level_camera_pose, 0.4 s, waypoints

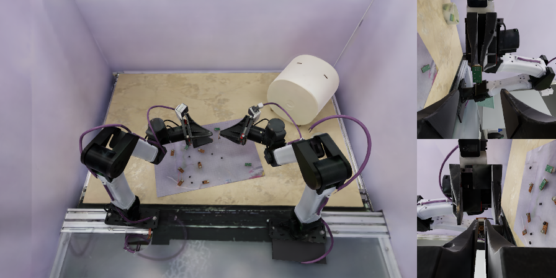R 36 751 446, -91 2 41, 6 99 10, 7. L -22 749 430, 97 -1 24, 1 -100 -10, 53. Camera 915, -3 87 48, 100 3 0
R509688361409502541506599510007 L495687357597499524501400490053

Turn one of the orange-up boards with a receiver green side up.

R508685362408498539504599513000 L498685358597496525499401487054
